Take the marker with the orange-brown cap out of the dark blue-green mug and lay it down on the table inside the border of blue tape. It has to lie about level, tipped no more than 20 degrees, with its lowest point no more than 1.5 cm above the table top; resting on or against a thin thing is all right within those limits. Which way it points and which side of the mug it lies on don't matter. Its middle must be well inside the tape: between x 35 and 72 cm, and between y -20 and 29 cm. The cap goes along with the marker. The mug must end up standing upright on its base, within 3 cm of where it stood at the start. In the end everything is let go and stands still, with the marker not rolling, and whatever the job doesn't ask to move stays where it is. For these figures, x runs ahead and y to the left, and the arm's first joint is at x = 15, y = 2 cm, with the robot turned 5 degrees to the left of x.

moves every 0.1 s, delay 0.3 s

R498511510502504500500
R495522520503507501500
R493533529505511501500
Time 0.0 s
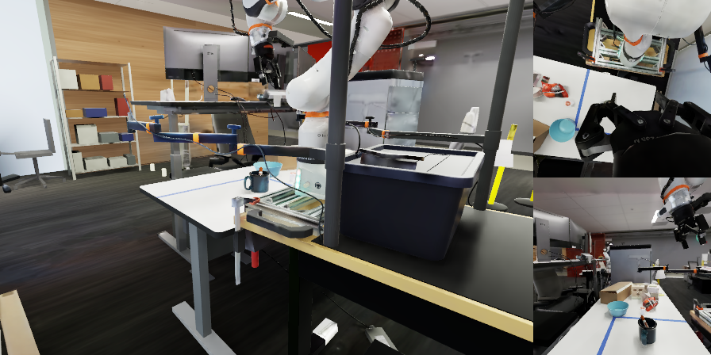C515 R507490548521594475445490417088e574424480

R496530527504510500500
R496532529504512500500
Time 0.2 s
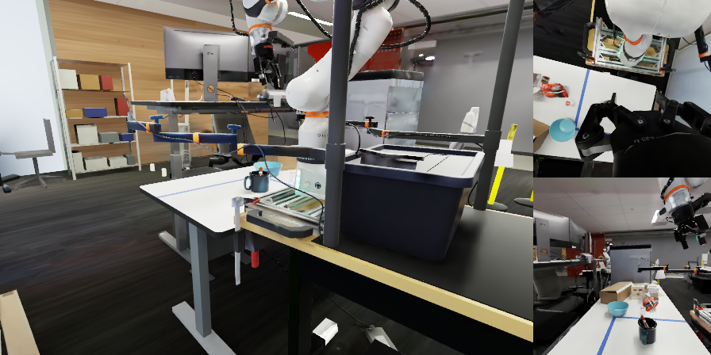C515 R506491549521595476445491417088e574424481

R495533532505513500500
R494536535506514500500
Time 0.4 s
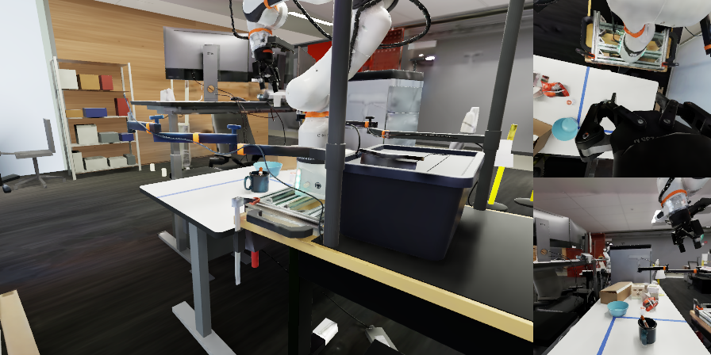C515 R505496552518596477441492420088e573424481

R496530529505512499500
R497531529505512499500
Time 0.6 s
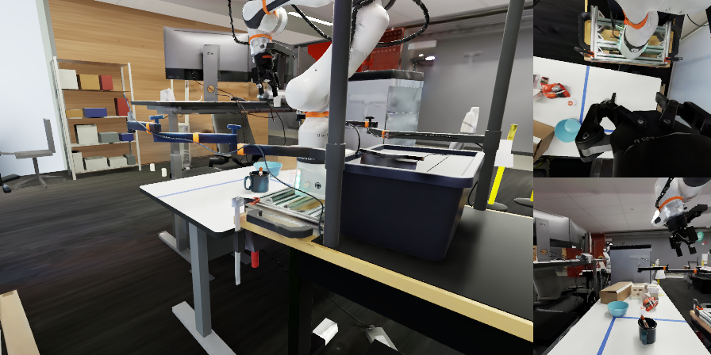C515 R504500556517596477437492422088e571423482

R496533531506513499500
R495537535506514500500
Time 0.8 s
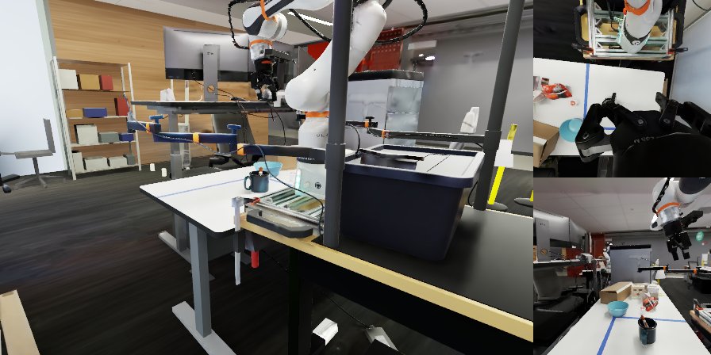C515 R503505560514597479433494426088e569421484

R497531529505512500500
R497533529505513500500
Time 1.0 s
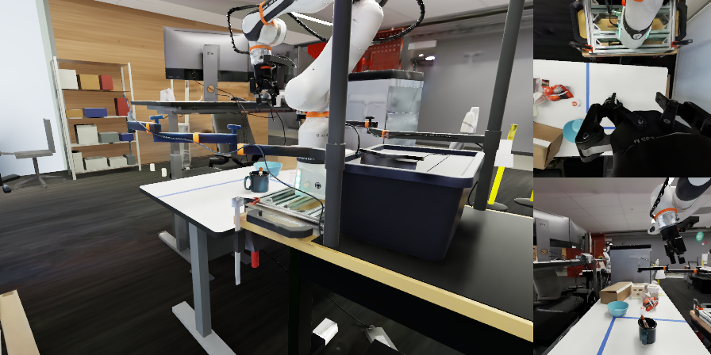C515 R502509564513597480429495429088e567420485

R497534530506514500500
R496538533507515500500
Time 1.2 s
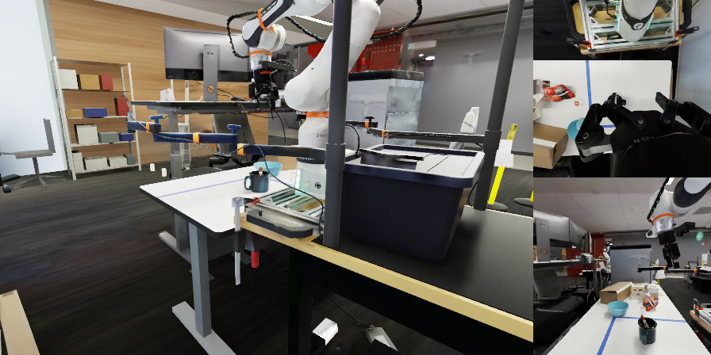C515 R501514568511598482425496434088e564419487

R498532527505513499500
R498534527505513499500
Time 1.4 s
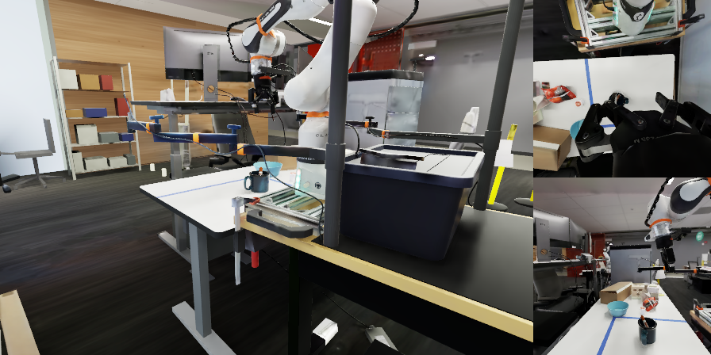C515 R500519571510598483422497438088e562418490

R497535529506515499500
R496539532507516500500
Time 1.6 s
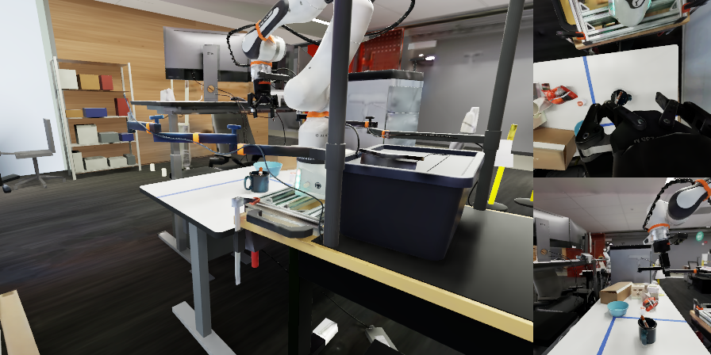C515 R499524575508599486418498443088e559417492

R498533527506513500500
R498535526506514500500
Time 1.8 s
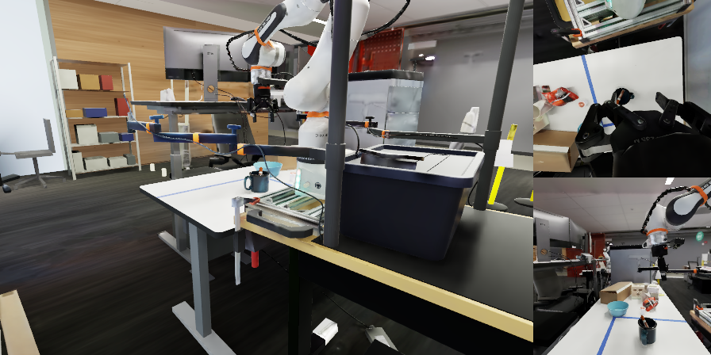C515 R498528578507599487415499448088e556416495

R497537528506515500500
R497541530507517500500
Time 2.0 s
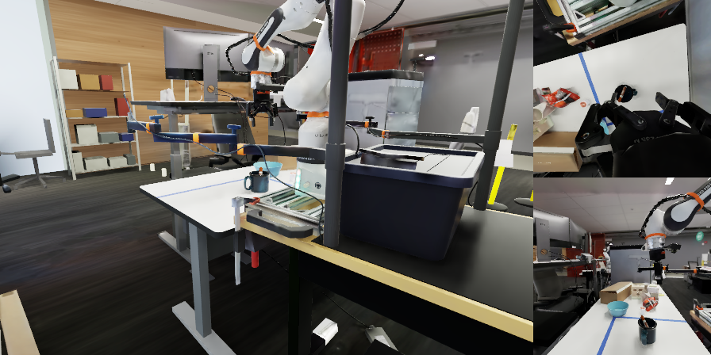C515 R497533582505599490411500454088e553415498

R498533523505513500500
R498535523505514500500
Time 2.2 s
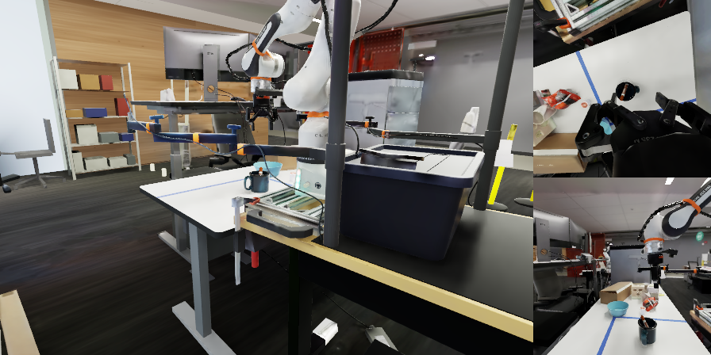C515 R496538586504600493409501460088e550415502

R497537524506516500500
R497539526507517500500
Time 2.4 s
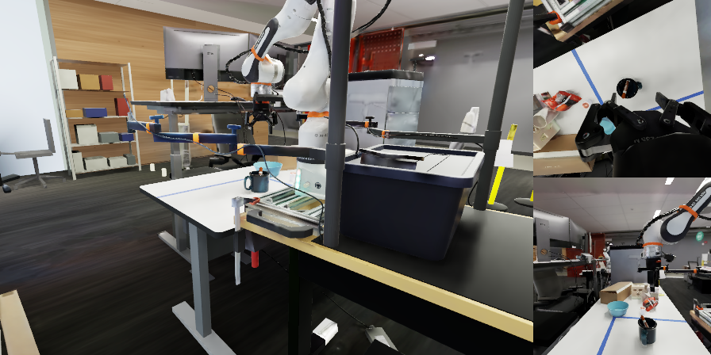C515 R496543589503600495406501466088e547414506

R497544526508518500500
R497545525508518500500
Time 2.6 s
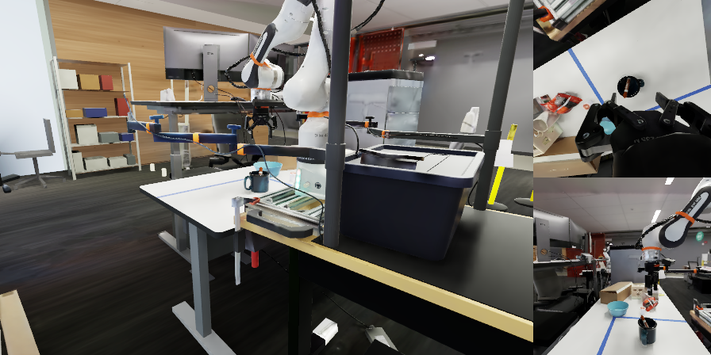C515 R495548592502600497404501472088e544414510

R497542522507517500500
R497532517505513500500
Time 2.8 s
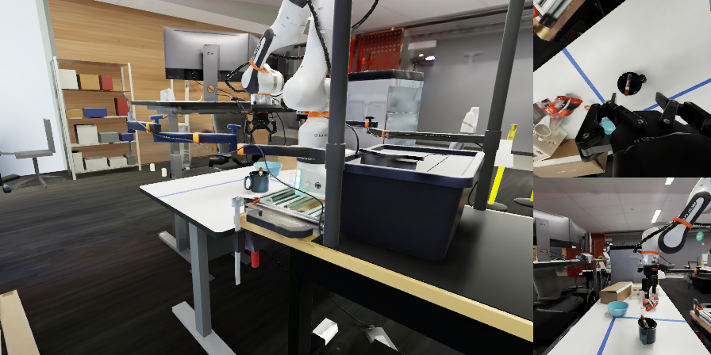C515 R494553595501600501402501481088e540415515

R497526515505511500500
R497521514505510501500
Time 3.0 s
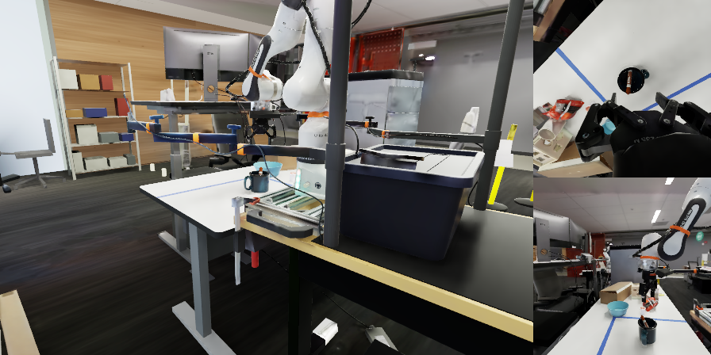C515 R494559598501600505401502489088e537416520

R497518514505509501500
R497517513504508501500
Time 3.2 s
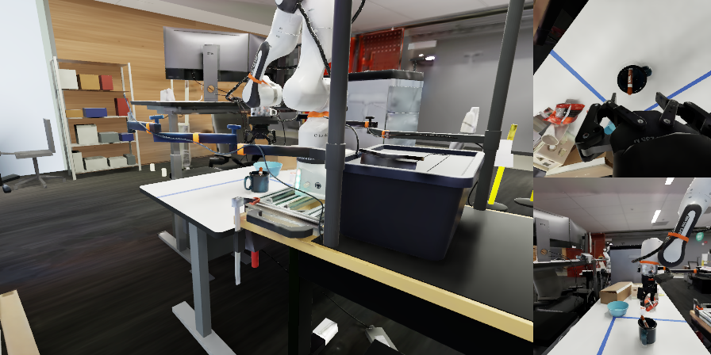C515 R494564600502600507400502496088e533417525

R498515512503507500500
R499513512503506500500
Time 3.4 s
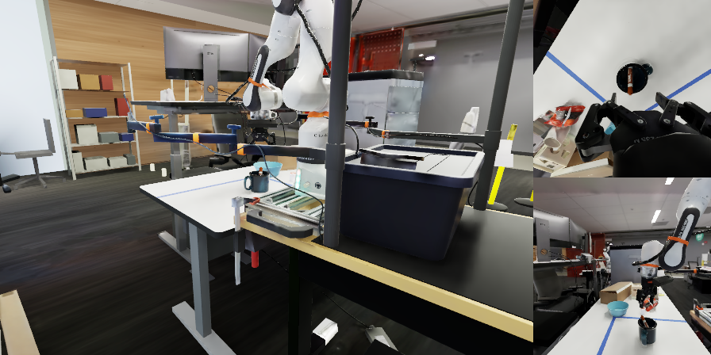C515 R494567601501600509400501500088e531418527

R499512513503506500500
R499511513503506500500
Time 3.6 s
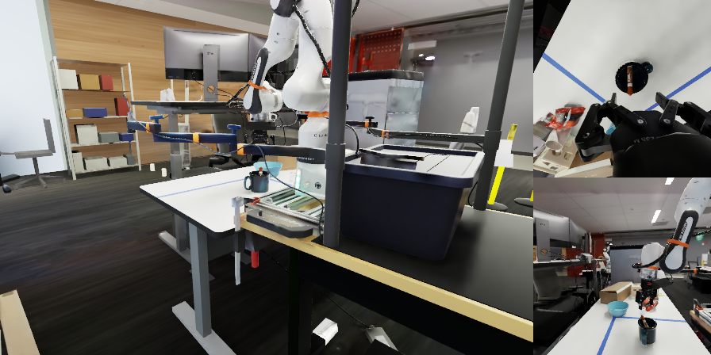C515 R493569602501599510400501503088e530419529

R498511512503506500500
R498509510503504500500
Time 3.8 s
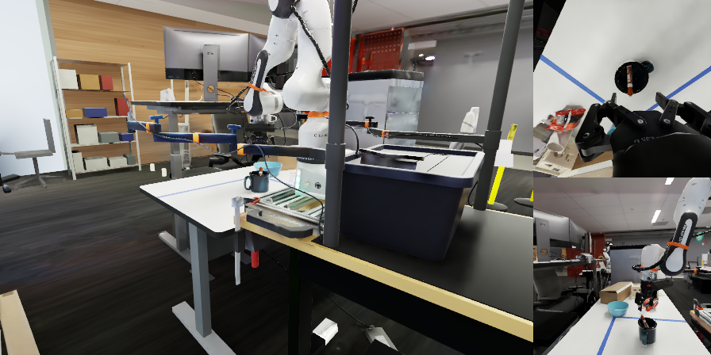C515 R493571602501599511400501506088e529420531

R497506509502503500500
R497504507
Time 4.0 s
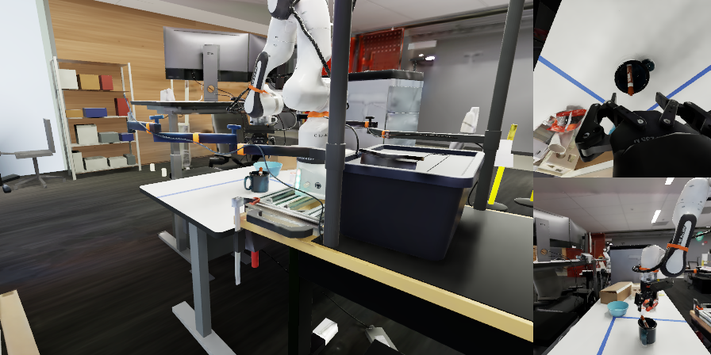C515 R493572603502599512400501508088e528420532

R497502507
R497501507
